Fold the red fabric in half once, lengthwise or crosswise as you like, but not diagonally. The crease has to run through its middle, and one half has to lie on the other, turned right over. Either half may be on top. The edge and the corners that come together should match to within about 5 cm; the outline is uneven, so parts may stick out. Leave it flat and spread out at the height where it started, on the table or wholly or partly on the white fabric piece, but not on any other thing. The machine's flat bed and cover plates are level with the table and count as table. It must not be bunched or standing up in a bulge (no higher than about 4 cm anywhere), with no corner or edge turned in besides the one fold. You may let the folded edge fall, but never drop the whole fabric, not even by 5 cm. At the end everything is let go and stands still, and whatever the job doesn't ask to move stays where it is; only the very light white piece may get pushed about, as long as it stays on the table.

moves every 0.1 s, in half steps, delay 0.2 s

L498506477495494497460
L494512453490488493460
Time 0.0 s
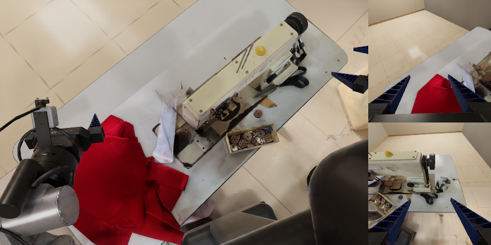C574 R609665341442560555571503571104e666578254 L432664302490558581599502510103e462650192

L490520424485480490460
L488526405481474489468
L488532392477470489481
L486536382475468488493
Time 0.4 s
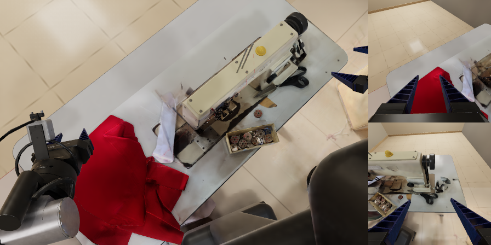C574 R609665341442560555571503571104e666578254 L431668290486566574598498521051e463650187

L486540382476468486500
L486544382476466486500
L487550385474466485500
L488554386474466485500e509474449
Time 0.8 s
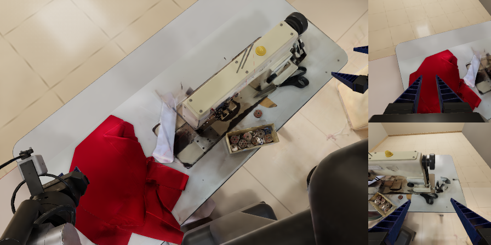C574 R609665341442560555571503571104e666578254 L428677262477581553588494548038e468648176

L488562390474466485500e505470449
L488572392472466484500
L492574414476470486500
L496570434480474486500
